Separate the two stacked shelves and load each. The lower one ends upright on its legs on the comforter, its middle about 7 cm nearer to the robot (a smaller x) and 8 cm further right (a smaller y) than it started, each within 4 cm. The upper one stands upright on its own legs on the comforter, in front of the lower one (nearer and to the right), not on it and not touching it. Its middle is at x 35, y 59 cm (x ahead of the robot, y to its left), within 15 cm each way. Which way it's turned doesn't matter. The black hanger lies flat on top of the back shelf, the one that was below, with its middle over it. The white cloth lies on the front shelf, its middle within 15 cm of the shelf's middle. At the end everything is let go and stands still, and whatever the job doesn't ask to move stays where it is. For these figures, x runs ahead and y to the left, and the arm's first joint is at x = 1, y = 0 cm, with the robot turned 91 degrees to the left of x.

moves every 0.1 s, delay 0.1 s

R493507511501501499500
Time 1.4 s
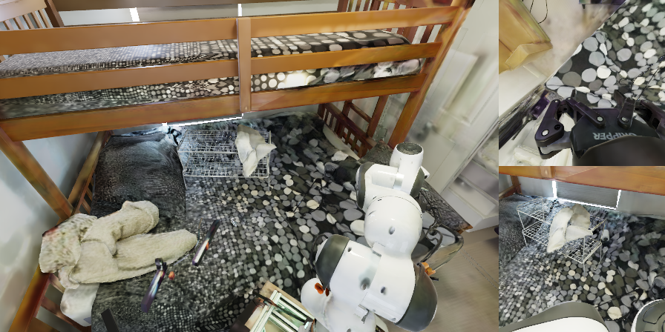C542 R647701402528595511418518554088e558626298

R486515522
R482519528502502498500
R479523533502502497500
R479525534502502496500
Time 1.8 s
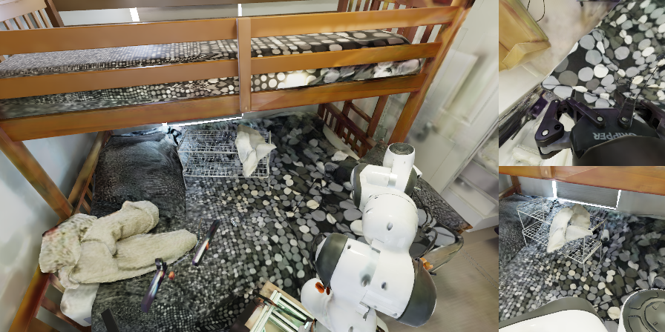C542 R643704408529595512418518554088e559626300

R479525534502502496500
R484519526502502497500
R484518526502502497500
R483518527503502497500
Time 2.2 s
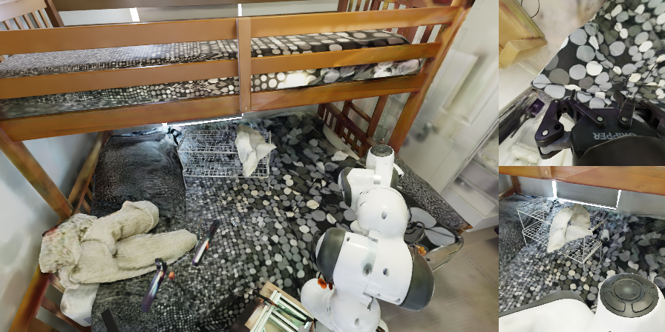C542 R636712418531594514419519555088e560626305

R480521530503502496500
R483518524503502497500
R482519525503502497500
R481520526503502497500
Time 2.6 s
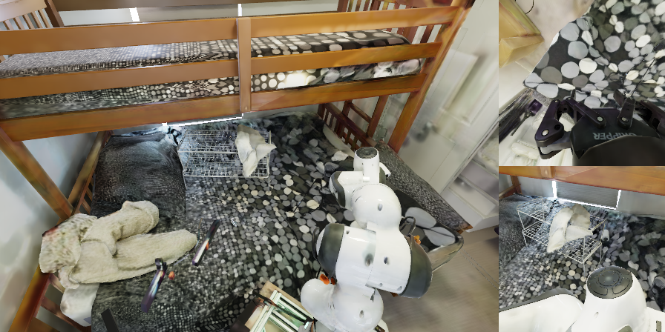C542 R630717425533593516420519557088e562626309

R477522530504502497500
R481518524503502497500
R480520525503501498495
R479520526504501498495
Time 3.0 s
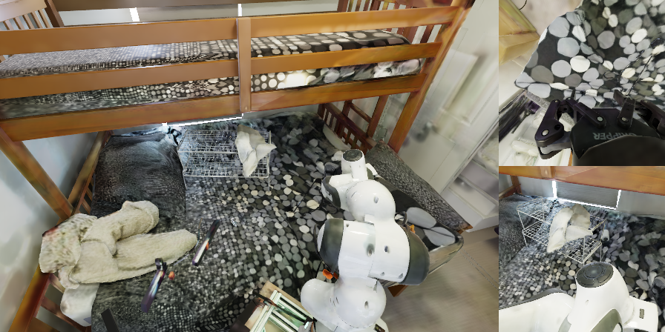C542 R623723433535592519421519558087e564626314

R476522529504501498500
R481518524504501498500
R479518525504501498492
R478518528505501498492
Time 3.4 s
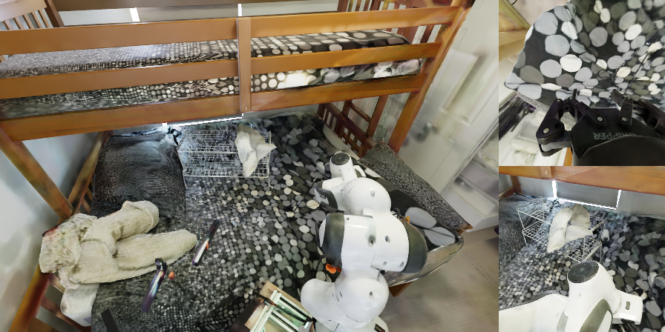C542 R616730440537590522421518559082e566627319

R474520531505501498494
R479516527504501499500
R478518527505500499492
R477518529505500499492
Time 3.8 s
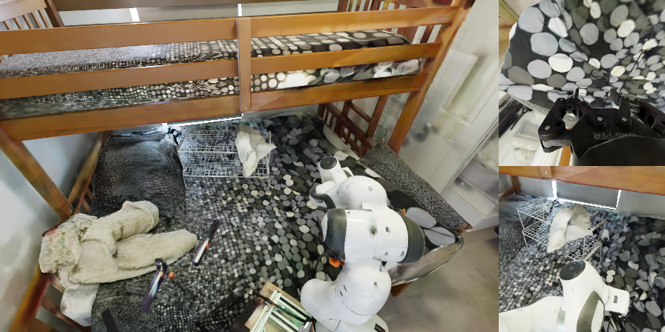C542 R608736446538589525421517560073e568628324

R473521531506500499495
R477517527505500499500
R476518527506500499492
R475519529506500499492
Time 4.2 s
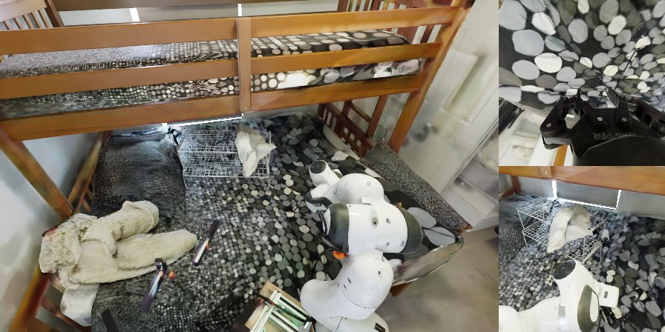C542 R600742452539587530421515560066e571629330

R471522531507500499494
R476518526506500500500
R475519527506500500492
R474520528507499500492
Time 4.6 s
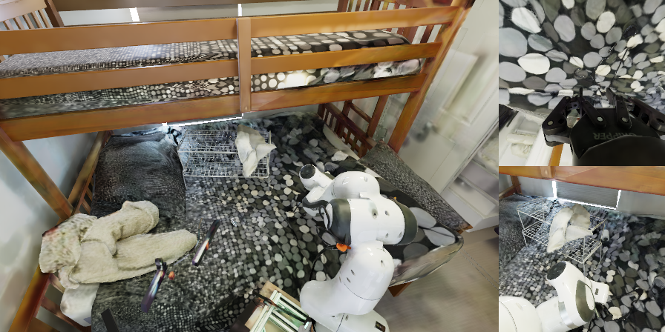C542 R592748458540585534421513560057e574632337

R470522530508499500495
R476518525507499500500
R475520525507499500492
R475520526508499500492
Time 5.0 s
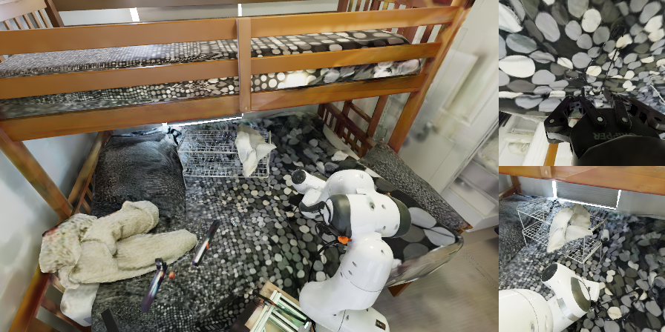C542 R583754464539583540420509559049e575635344

R473522528509499500495
R477519524507499500500
R480518522507500500493
R484515521507500499493
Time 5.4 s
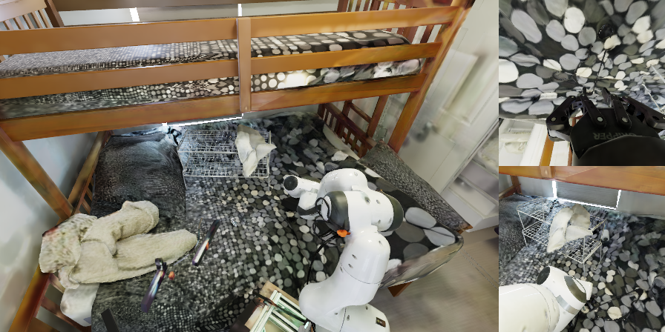C542 R575761469538580546419505558042e576639350

R487512519506500499493
R490510517505500499500
R493508515505500498500
R495506514505501498500
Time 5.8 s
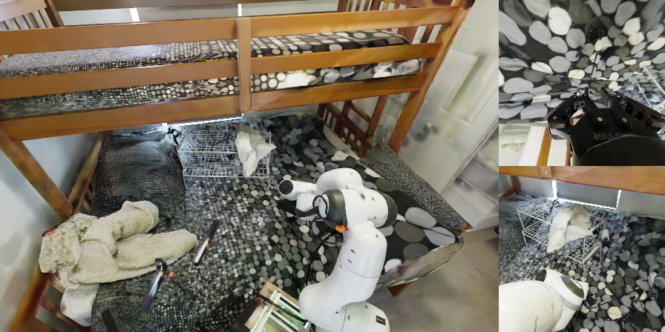C542 R569765473536578551418501557035e575642355

R496505512504501498500
R497504511504501498500
R497503511504501498500
R497503511504501498500
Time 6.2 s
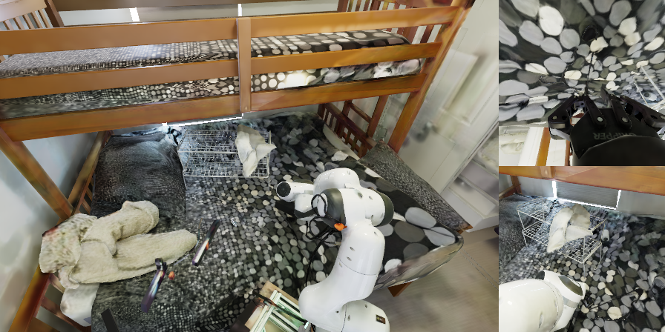C542 R567767474536577553418500557035e575644357

R499502509503501498500
R501501508502501498500
R503500507502501498500
R504498506502501498500
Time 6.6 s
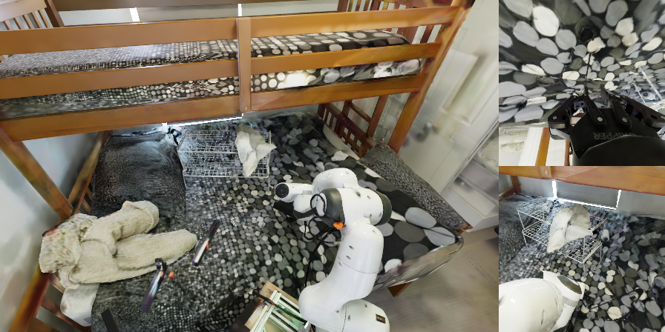C542 R565768475536576554418499557035e575645359

R504498506502501498500
R504498506502501498500
R503499505
R501500503
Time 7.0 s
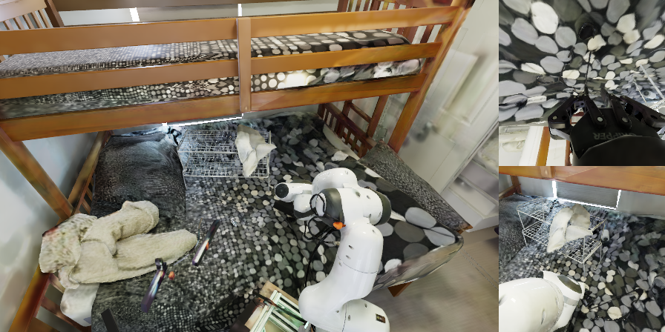C542 R566768476537575554418499557035e575645359

hold
hold
hold
hold
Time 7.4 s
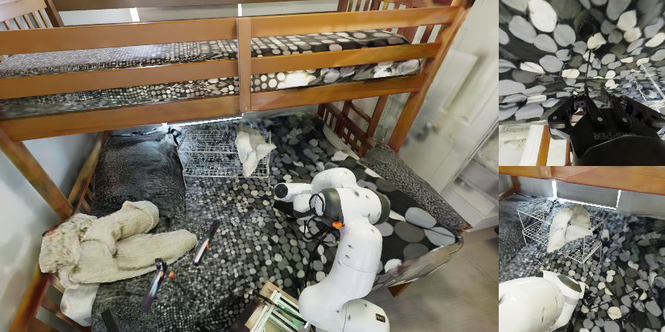C542 R566768477538574555418499558035e574646360

hold
R501514502501500499500
R503529504502499498500
R502534505
R502543506501500499500
R501546508502500499500
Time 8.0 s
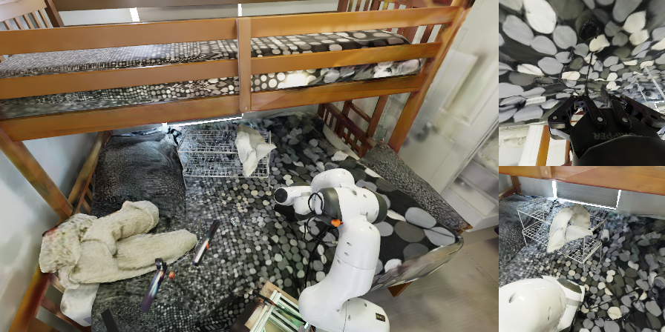C542 R567774477539573557418500557035e574649363

R501546509
R499536508
R499532507
R499526506
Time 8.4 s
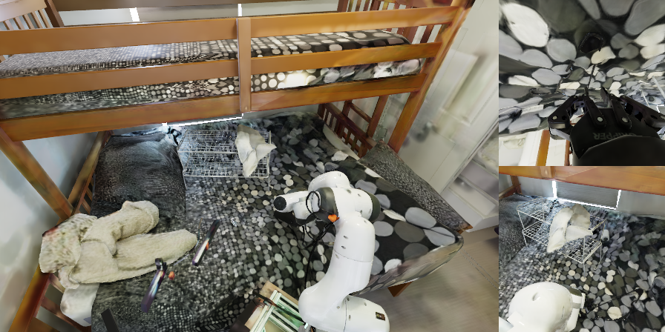C542 R568787479540571558418500557035e575657370

R499523505501500500500
R499521503
R499518502
R499515502
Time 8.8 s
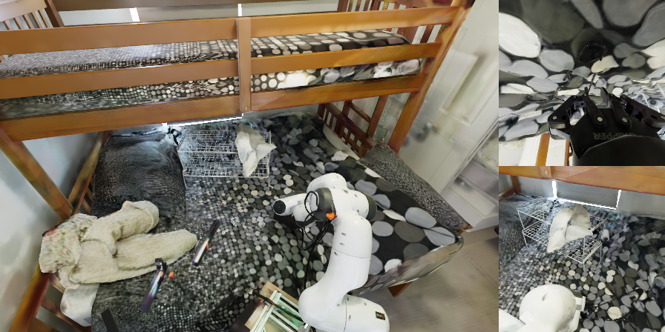C542 R568794480541571558418500557035e575662373

R499512501
R499511501
R499511501
R499511500
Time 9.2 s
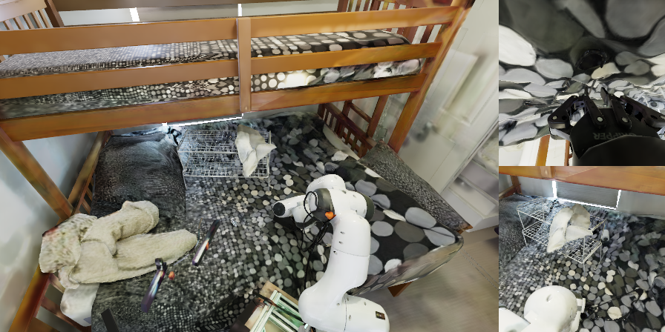C542 R568798480541570558418500557035e575664375

R499510500
R499507500
R499504500
hold
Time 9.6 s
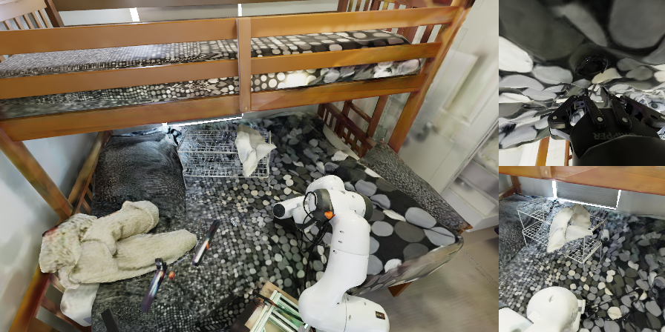C542 R568800480541570558418500557035e575666376

hold
hold
R499500499500500501465
R499500499500500500465
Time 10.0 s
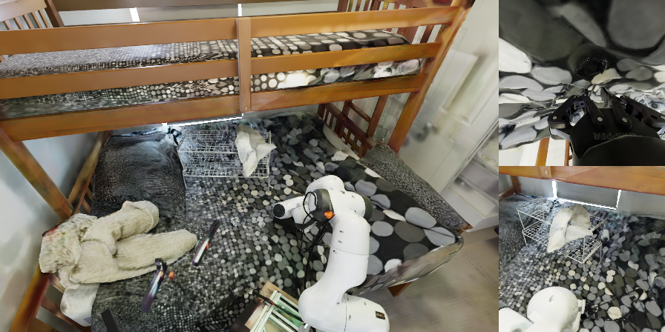C542 R568800480541570558418500557033e575666376

R499500499500500500468
R499500499500500500478
R500500499500500500488
R500500499500500500494
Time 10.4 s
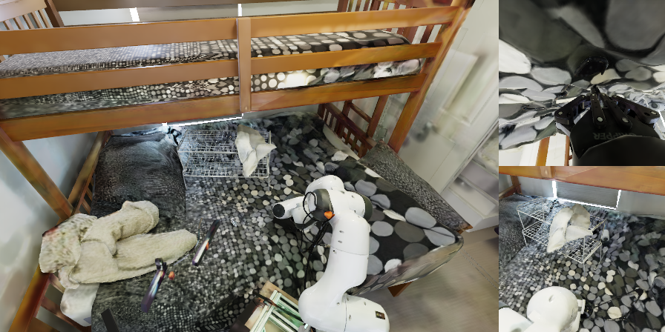C542 R568800480540570558418500557006e575666376

R500500499500500500494
R500500499500500500494
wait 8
R499488498
R498475497
R492458489500498501494
R485443481499497502494
R476436468499496503494
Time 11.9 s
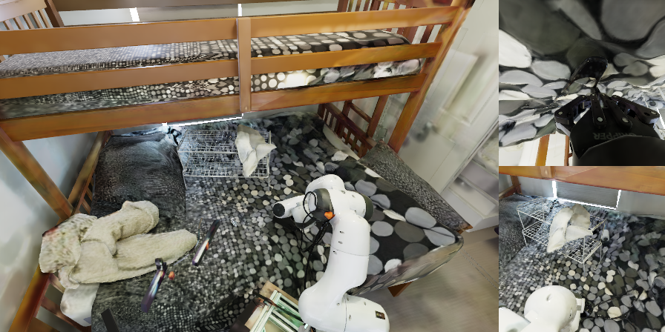C542 R567796480540570560417499556006e575663374

R471435458498494503494
R467441449497493503494
R465448444496492504494
R468457446496492503494
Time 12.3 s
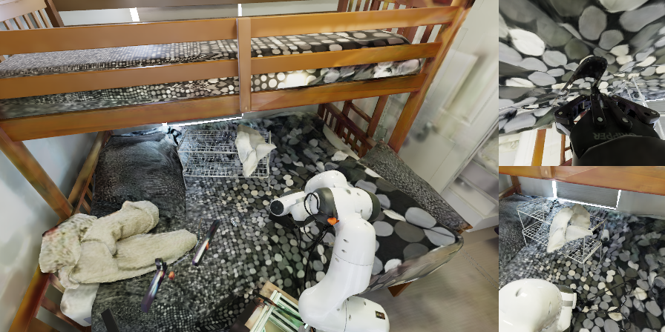C542 R556780472533571563414495551006e572650364

R471463450497493503494
R475469455497493502494
R474472458497493502494
R473473460497493502494
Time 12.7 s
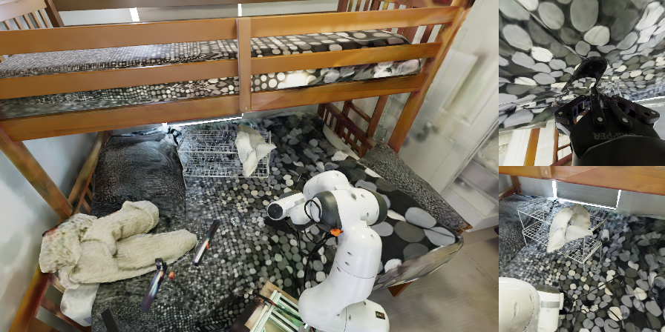C542 R546771460525573564410493543006e568640353

R473473463498494502494
R471472464498493502494
R469472466498492502494
R470473468499491501494
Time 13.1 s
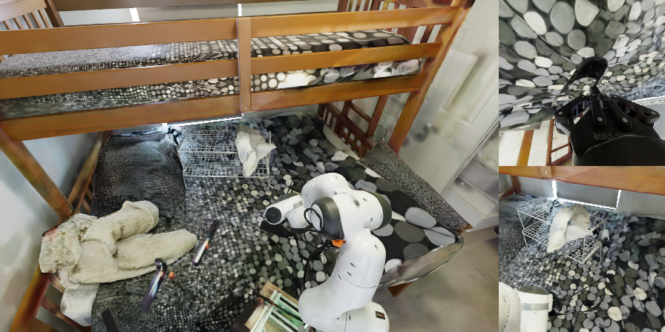C542 R536766450518575564408491537006e566635345

R479478476499493500494
R482480480499493500494
R483482484499494500494
R483483487499494500494
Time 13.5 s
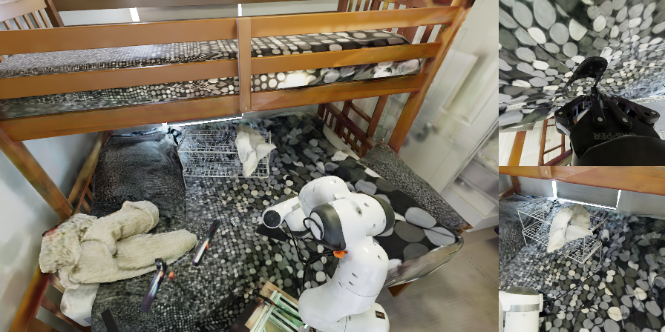C542 R529762443512575565405489530006e563632338

R484483489499494499494
R486484491499495499494
R488485492499496499494
R489486492500496499494
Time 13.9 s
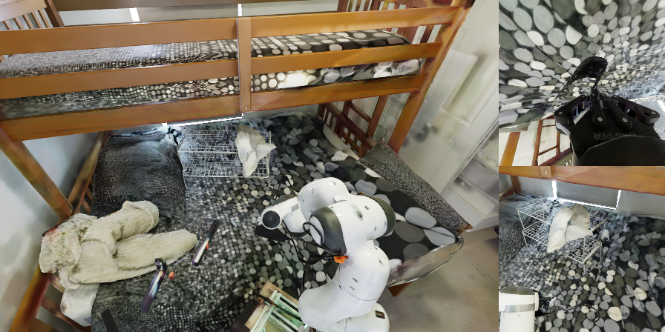C542 R525760441509576565404489526006e562631335

R490487493500496499494
R490488493500496499494
R490488494500496499494
R493489495500497499494
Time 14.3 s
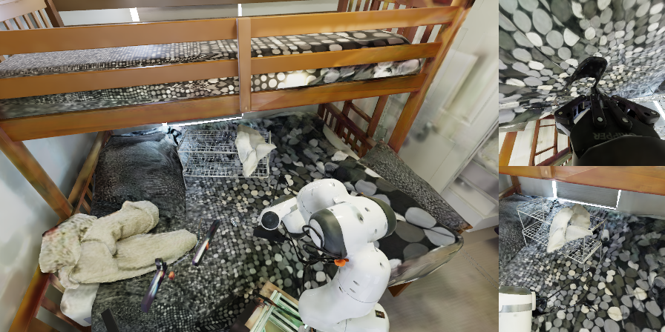C542 R523759439507576565403489524006e561630333

R495489496
R497490497
R497491498
R497491498
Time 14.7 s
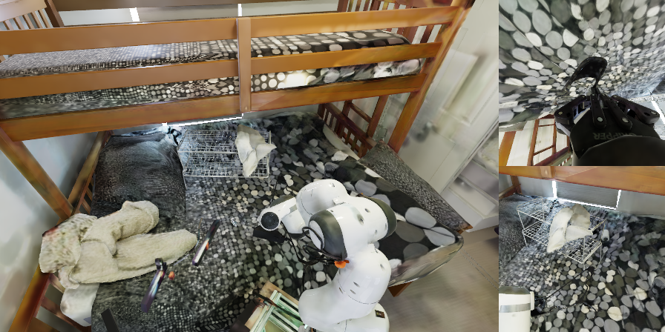C542 R522758438507575565403489523006e561630332

R497491498
R498492499
R500494499
R502497499
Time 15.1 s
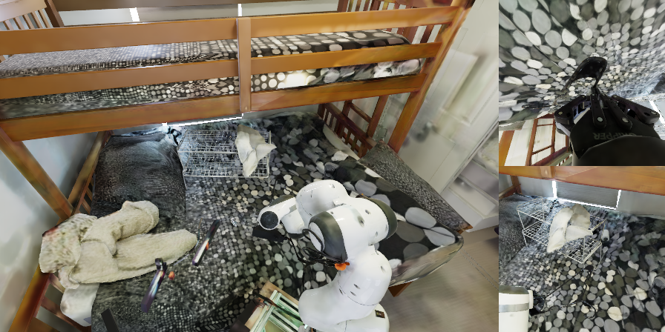C542 R521756438506575565403489522006e561630331

R502500500
R502502500
R500502501
hold
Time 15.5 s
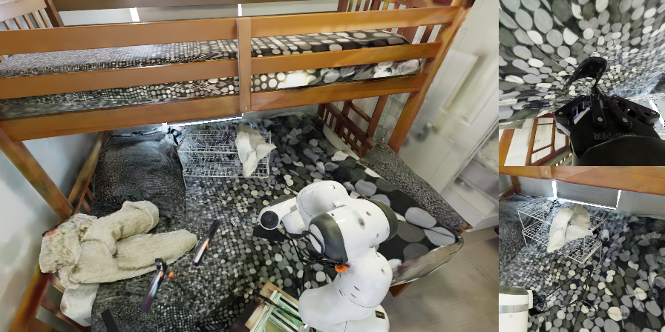C542 R521756438507575565403490521006e561629330

R498501501
R498501501
R499501501
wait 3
R490496497499495501494
R481490494499489501494
R469485497500486500494
R462481503501484500494
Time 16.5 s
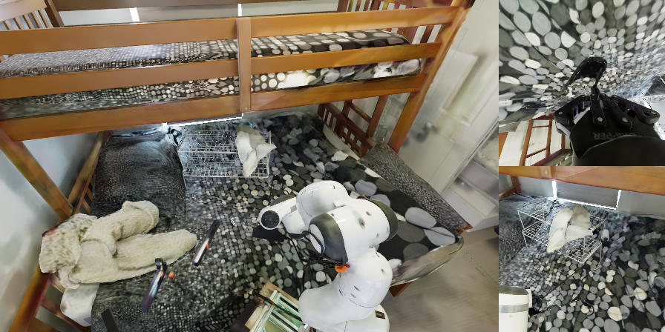C542 R518755436502577564402489516006e560629330

R461480506502485499494
R458483513502487499494
R457488519502489499494
R454493523501490500494
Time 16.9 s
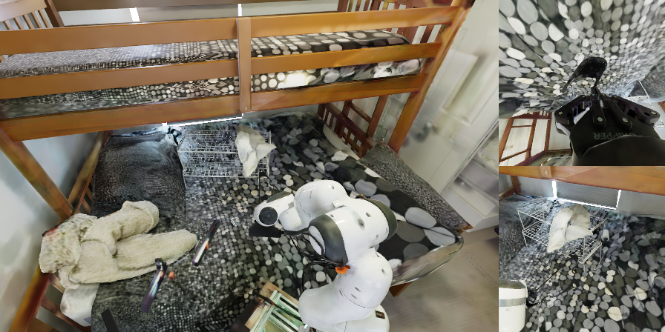C542 R507750438493576565401490501006e560629330

R465499519500493500494
R466503524500494500494
R465505528500495500494
R461504533500495499494
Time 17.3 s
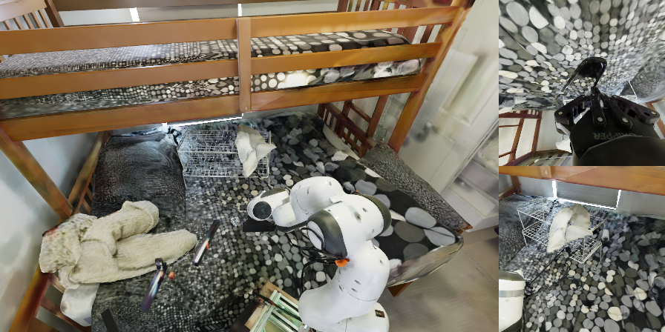C542 R497747442487575564401489493006e560631335

R468505527500497499494
R467507529500497499494
R467508531501497499494
R463507536501497499494
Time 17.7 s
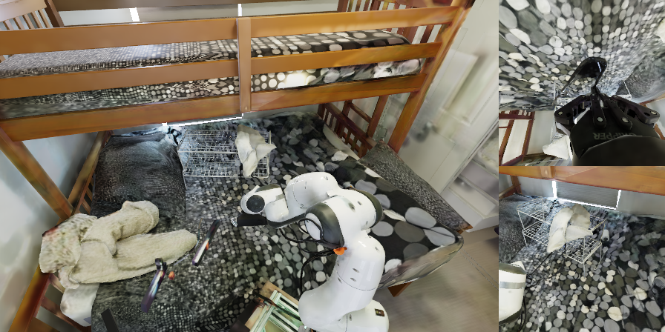C542 R487747449484575564401488488006e560635343

R471507529
R469509531500498498494
R468510533500497498494
R464509538501497498494
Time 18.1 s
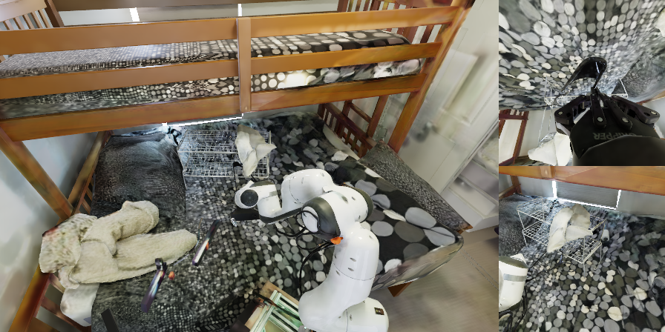C542 R479747457481575563402488485006e559640351

R471509530
R471511532500497499494
R469512534500497498494
R466511539500496498494
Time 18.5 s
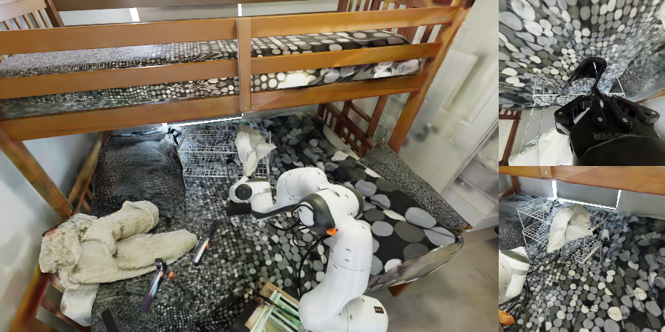C542 R471747465478574563403488481006e558645359

R472511531500498498494
R470513532500497498494
R469513535500496498494
R466513540500495498494
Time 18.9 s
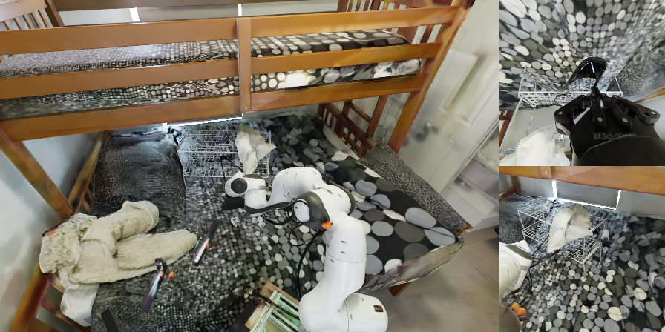C542 R464747474476574562404488477006e557653366

R472513532500496498494
R471515533500496498494
R469517535500495498494
R466516539500494498494
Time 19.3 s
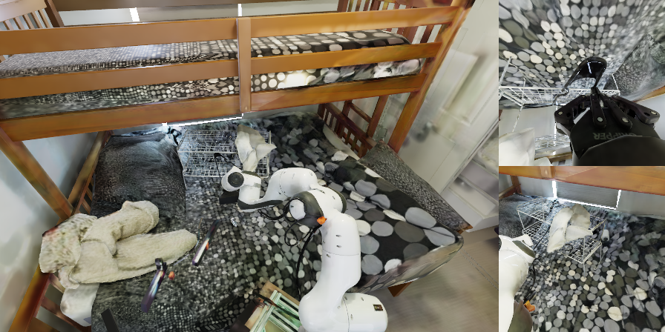C542 R457748483472574561405488471006e554661373

R472516531500495498494
R471519533500495498494
R470521535499494497494
R469521537499493497494
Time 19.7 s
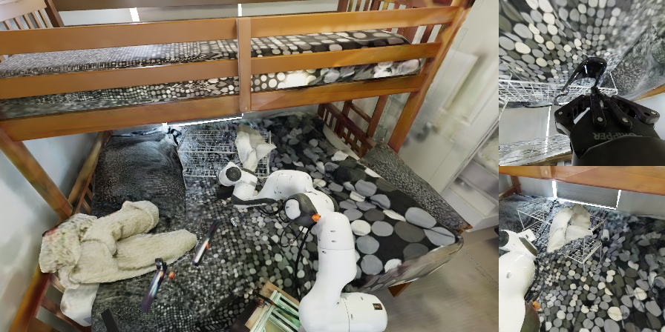C542 R450748492468573560407488465006e551672378

R474520529499495497494
R476524525499496498494
R479525521499496498494
R480524519499496497494
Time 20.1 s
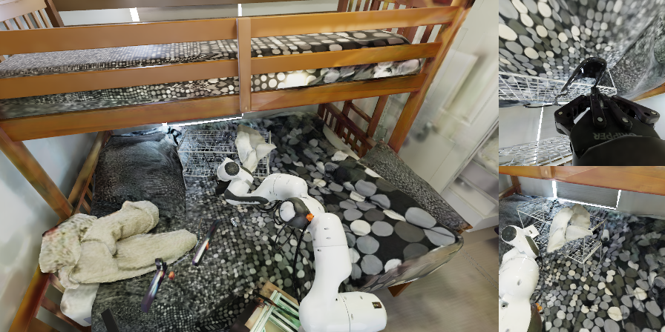C542 R445750501464573558410488459006e547684382

R481523517499497497494
R483522513499498497494
R485522509499499497494
R487523506499499497494
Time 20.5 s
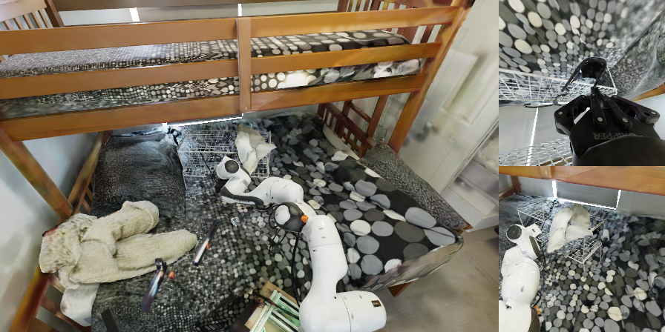C542 R442753506461573557412488455006e543693383

R489523504499499497494
R490523503498500497494
R490523502498500497494
R490521500498500496494
